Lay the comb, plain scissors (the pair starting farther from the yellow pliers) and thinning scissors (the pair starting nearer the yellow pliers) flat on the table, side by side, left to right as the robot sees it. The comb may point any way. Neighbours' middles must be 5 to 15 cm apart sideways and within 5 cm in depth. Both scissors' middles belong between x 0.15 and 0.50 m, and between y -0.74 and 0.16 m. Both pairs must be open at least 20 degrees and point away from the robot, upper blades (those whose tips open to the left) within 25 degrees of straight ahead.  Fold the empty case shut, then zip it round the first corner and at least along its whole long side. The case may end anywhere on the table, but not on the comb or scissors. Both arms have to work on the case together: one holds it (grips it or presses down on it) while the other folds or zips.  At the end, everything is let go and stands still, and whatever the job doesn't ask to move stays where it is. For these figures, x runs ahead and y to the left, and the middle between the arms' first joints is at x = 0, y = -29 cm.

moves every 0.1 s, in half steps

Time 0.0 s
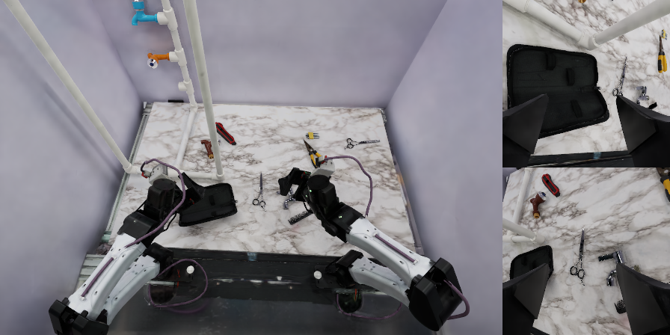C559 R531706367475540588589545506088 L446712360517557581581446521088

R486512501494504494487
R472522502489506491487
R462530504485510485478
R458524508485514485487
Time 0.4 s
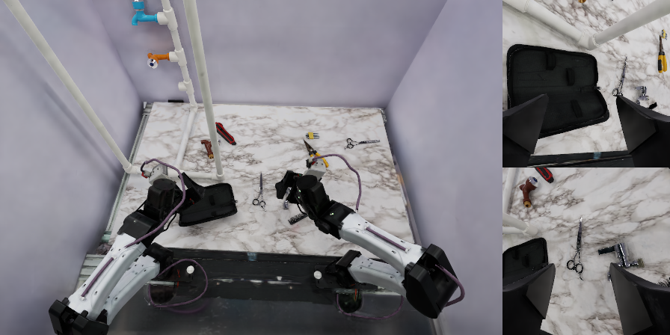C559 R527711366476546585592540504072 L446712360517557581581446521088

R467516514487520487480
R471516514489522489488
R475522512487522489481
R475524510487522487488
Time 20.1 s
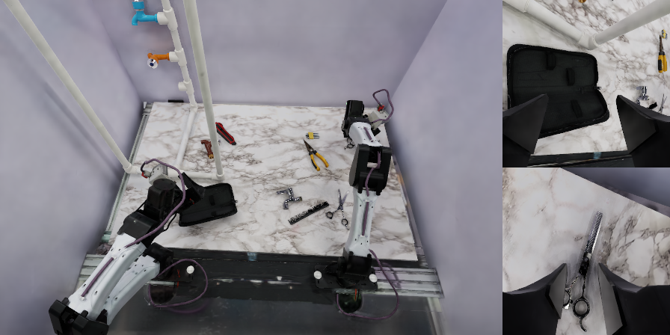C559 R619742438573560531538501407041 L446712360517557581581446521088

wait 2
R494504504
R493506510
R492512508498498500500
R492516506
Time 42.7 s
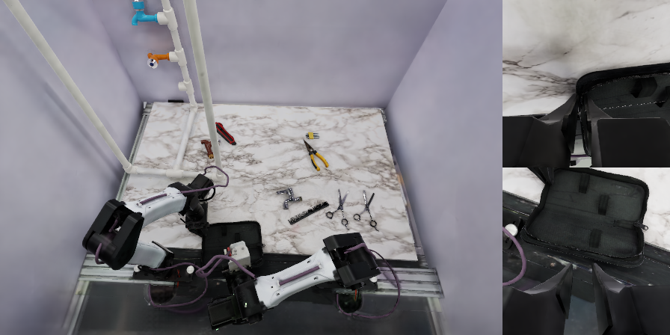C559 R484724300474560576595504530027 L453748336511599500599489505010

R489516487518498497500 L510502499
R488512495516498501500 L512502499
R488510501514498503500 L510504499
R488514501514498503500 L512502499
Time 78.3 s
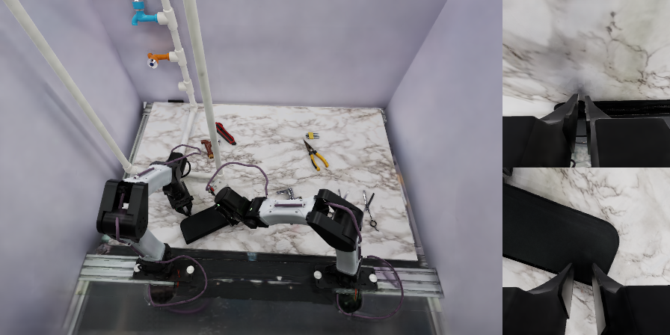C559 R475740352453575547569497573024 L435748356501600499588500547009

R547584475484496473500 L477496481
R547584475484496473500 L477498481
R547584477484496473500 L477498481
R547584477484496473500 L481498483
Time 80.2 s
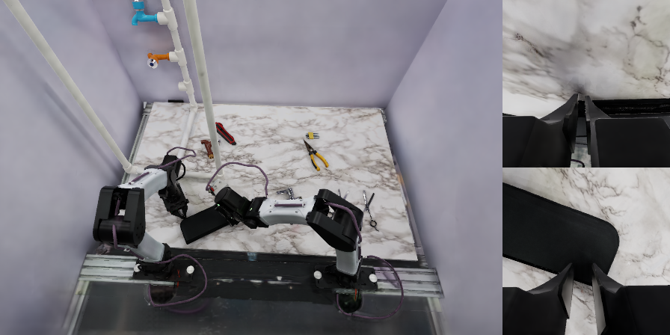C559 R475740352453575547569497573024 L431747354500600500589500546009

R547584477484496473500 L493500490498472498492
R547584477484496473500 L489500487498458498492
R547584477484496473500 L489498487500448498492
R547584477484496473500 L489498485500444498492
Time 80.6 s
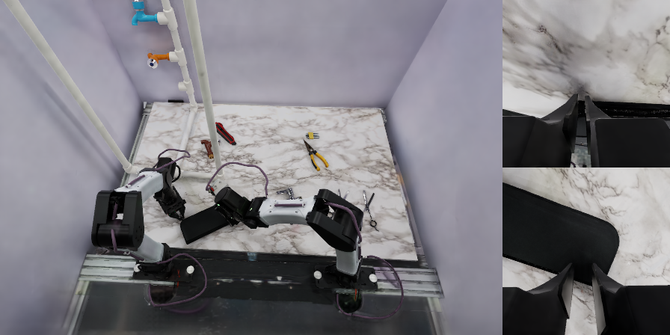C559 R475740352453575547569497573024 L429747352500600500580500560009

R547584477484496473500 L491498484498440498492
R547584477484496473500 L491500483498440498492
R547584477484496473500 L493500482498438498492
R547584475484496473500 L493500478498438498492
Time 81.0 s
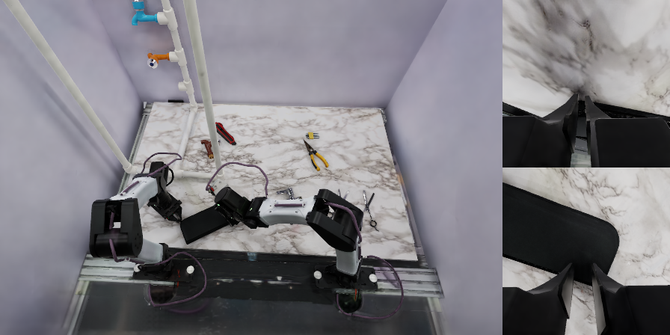C559 R475740352453575547569497573024 L426747350500600501561499579009

R547584477484496473500 L495500476496438498492
R547584477484496473500 L495500476496438498492
R547584477484496473500 L496500474494438496492
R547584475484496473500 L496500472494438496492
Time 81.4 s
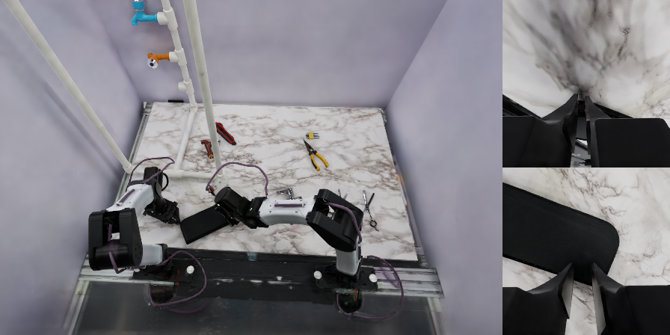C559 R475740352453575547569497573024 L425747347499600503538498592009

R547584475484496473500 L498500470494440496492
R547584477484496473500 L500500472494446496492
R547584477484496473500 L500500474494450496492
R547584477484496473500 L503500480492464496492
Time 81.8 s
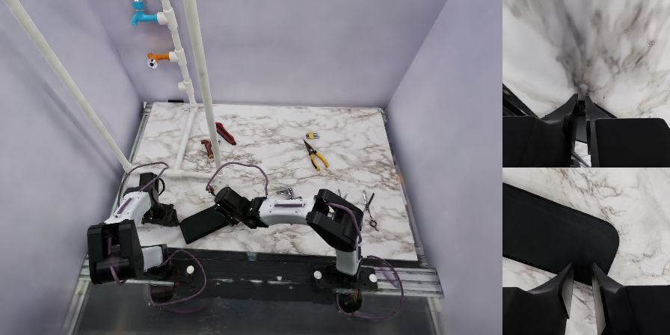C559 R475740352453575547569497573024 L424747345499600504516496599009

R547584475484496473500 L503502484492476496492
R535564482489496481500 L503500488492484498518
R523542489493498486500 L503498490492488498518
R512520493496498492500 L503480490492490498523
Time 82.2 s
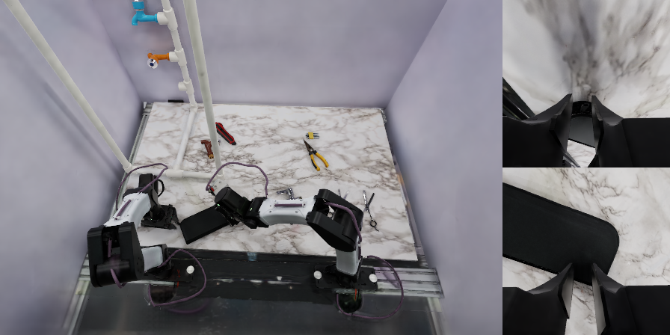C559 R475740352453575547569497573024 L424747344499600503511497599026

R504498498500500498500 L505462490492492496509
R505484490 L506440496494498498515
R509468481 L502422506496502502510
R516456463502506502505 L499422510497514510514
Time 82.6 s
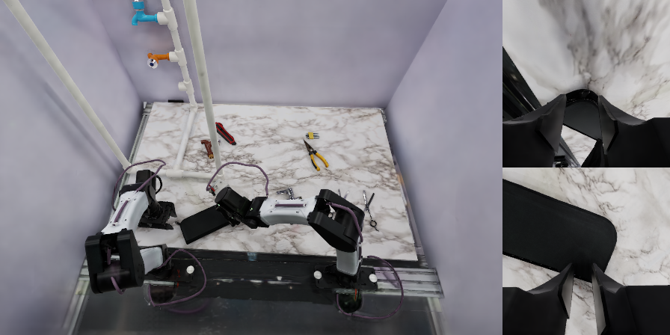C559 R477740351456576547569495572024 L423739345496600503511497599042

R517444447505510510505 L499426510495524516508
R512440431509514517512 L502452502493522512506
R510446431511516521509 L504472496492514508500
R507456446511518521506 L503488490492506502500
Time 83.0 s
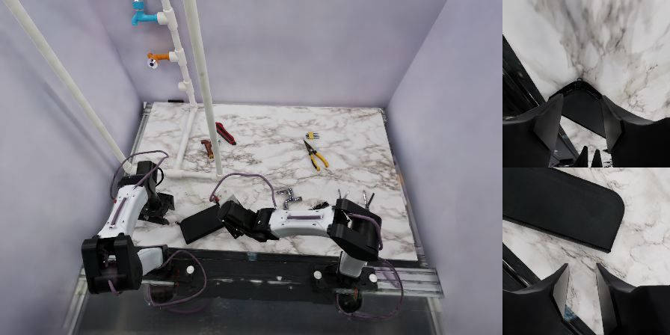C559 R480734339455573551571495570036 L422733347489599505519498598049

R500470472507516518500 L506492492492502500500
R495470482507516518508 L508492498494502498500
R493470486507516518508 L510492501
R495470480507514518506 L508492504
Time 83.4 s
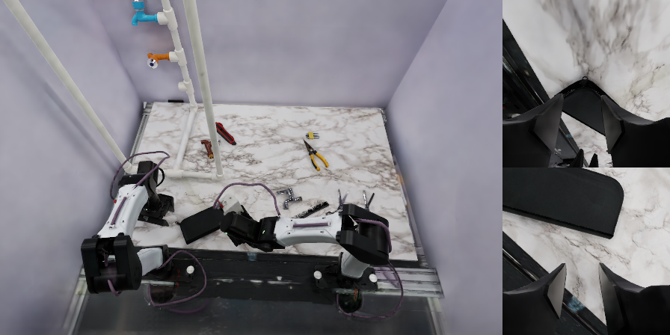C559 R482732335456570556575495566043 L422732346489599502521500598049

R491468479505510518500 L506496502
R491470484505510516500 L504498500
R493474488505510514500 L504500500
R495478486505508514500 L504500502
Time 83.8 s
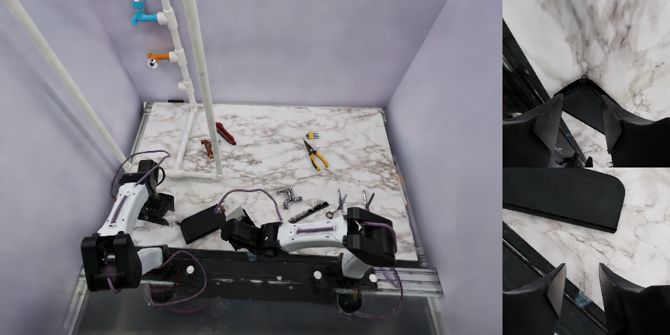C559 R483730332455567559577496563044 L422732346489599502521501598049

R497478484505508512500 L504500504
R495478488503508512500 L504500504
R492478494503506512500 L504500502
R492482498503506510500
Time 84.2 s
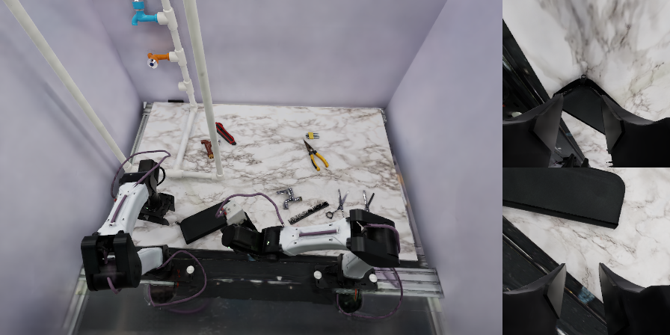C559 R483729330455566560579497562044 L422732346489599501521501598049

R492484500500504508500
R492486500500502508500
R490486501500502508500
R490486501500502508500
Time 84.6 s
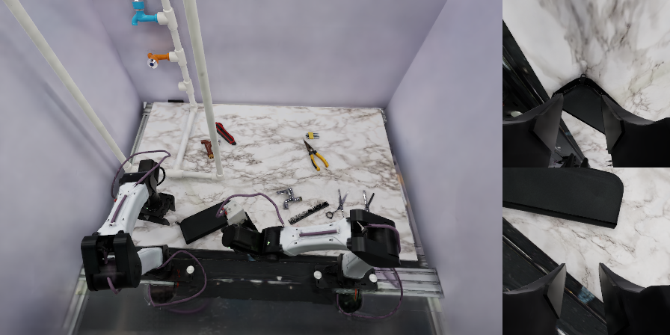C559 R483729330455566561579497561044 L423732346490599501520501598049

R490486501500502508500
R490488501500500506500
R492490498
R492492500
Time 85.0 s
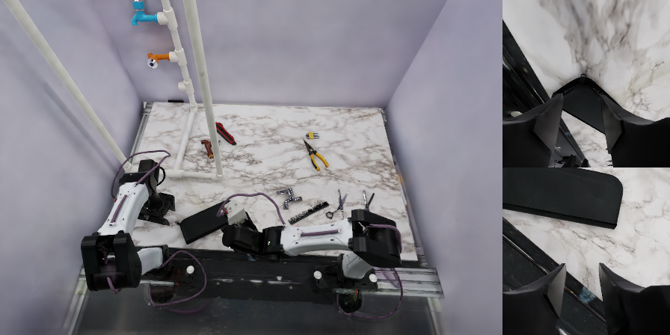C559 R483728330455565561580498561044 L423732346490599501520501598049

R492494500
R492494500
R494496500
R496496500
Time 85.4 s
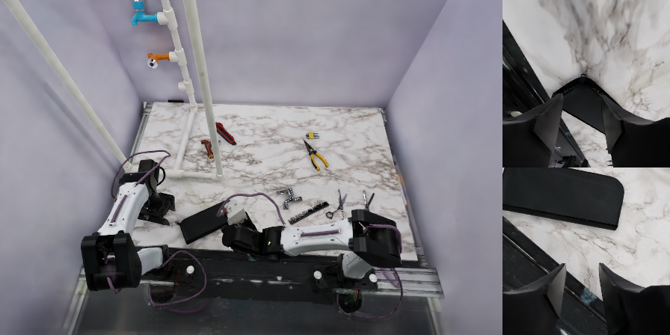C559 R483728330454564561579499561044 L423732346490599501520501598049

R496498500
hold
hold
hold
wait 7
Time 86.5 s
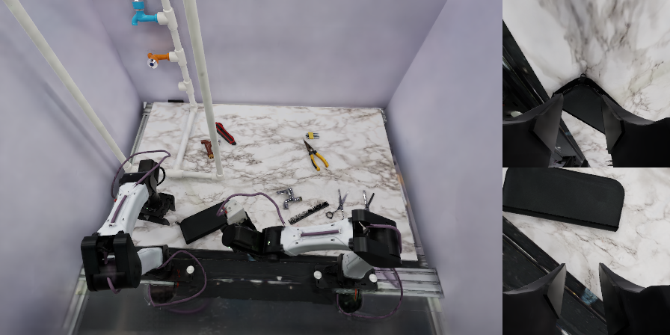C559 R482727330454564561579500561044 L423732346490599502520500598049

hold
hold
hold
hold
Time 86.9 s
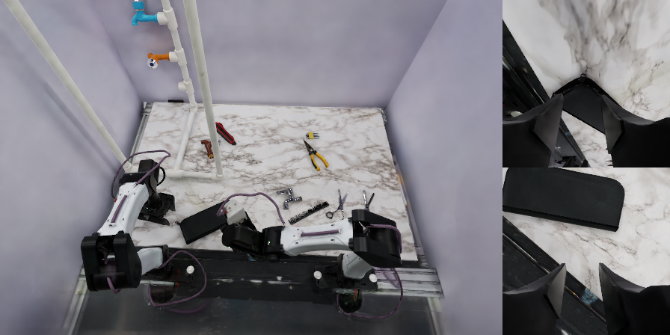C559 R482727330454564561579500561044 L423732346490599502520500598049

done
